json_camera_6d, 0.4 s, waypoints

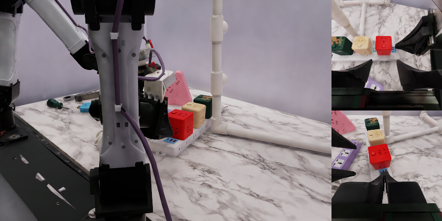R 8 49 746, 68 6 74, 71 23 -67, 0. L -28 -12 817, 79 50 -36, -54 27 -80, 78. Camera 369, 0 -94 -34
{"right": {"position": [0.008, 0.049, 0.746], "rotation": [0.210, -0.971, -0.116, 0.707, 0.232, -0.668], "gripper": 0.000}, "left": {"position": [-0.028, -0.012, 0.817], "rotation": [0.306, -0.822, -0.480, -0.538, 0.267, -0.800], "gripper": 0.078}}

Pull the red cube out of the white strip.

{"right": {"position": [0.008, 0.049, 0.746], "rotation": [0.210, -0.971, -0.116, 0.707, 0.232, -0.668], "gripper": 0.000}, "left": {"position": [-0.012, 0.009, 0.820], "rotation": [0.287, -0.829, -0.481, -0.511, 0.292, -0.809], "gripper": 0.078}}
